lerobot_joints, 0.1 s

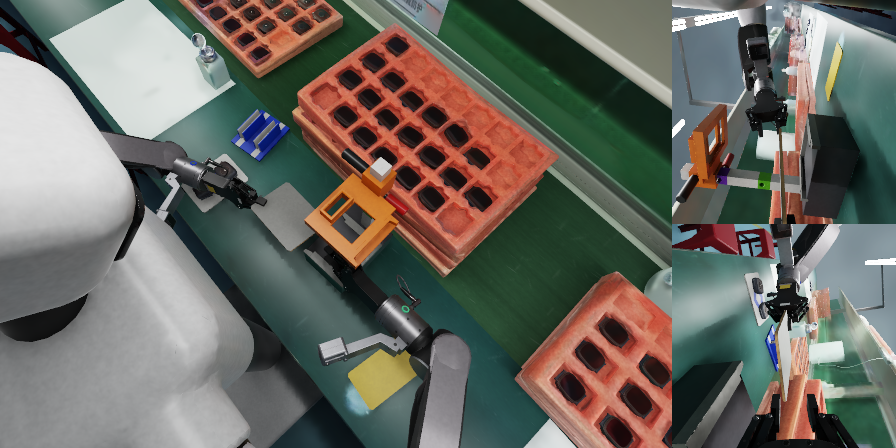R joints 0 54 -31 -102 -48 -60 0, 262 -45 149, -1 98 -20, 22 20 95, 25. L joints 24 57 28 -90 77 -36 56, 234 144 110, 39 -92 6, -10 -11 -99, 4. Camera 142 -195 851, 23 26 -94, 75 -66 0
{"right_j1.pos": -0.4, "right_j2.pos": 54.2, "right_j3.pos": -31.0, "right_j4.pos": -102.4, "right_j5.pos": -48.0, "right_j6.pos": -60.0, "right_j7.pos": -0.2, "right_grip.pos": 35, "left_j1.pos": 24.1, "left_j2.pos": 57.5, "left_j3.pos": 28.5, "left_j4.pos": -90.5, "left_j5.pos": 77.2, "left_j6.pos": -35.9, "left_j7.pos": 56.3, "left_grip.pos": 5}

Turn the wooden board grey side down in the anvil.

{"right_j1.pos": -2.0, "right_j2.pos": 49.2, "right_j3.pos": -29.4, "right_j4.pos": -103.6, "right_j5.pos": -57.7, "right_j6.pos": -61.7, "right_j7.pos": -5.7, "right_grip.pos": 34, "left_j1.pos": 25.6, "left_j2.pos": 60.5, "left_j3.pos": 28.3, "left_j4.pos": -94.0, "left_j5.pos": 75.2, "left_j6.pos": -38.7, "left_j7.pos": 57.1, "left_grip.pos": 0}
